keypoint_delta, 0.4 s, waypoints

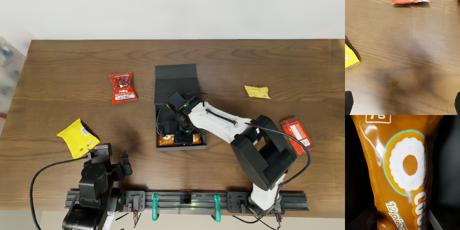R 12 765 166, -23 95 -22, -4 22 98, 43. L -219 666 86, -6 66 75, 99 -4 12, 92. Camera 792, -1 94 33, 100 2 0

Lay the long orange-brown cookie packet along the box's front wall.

R503503500509503506511500498 L500500500
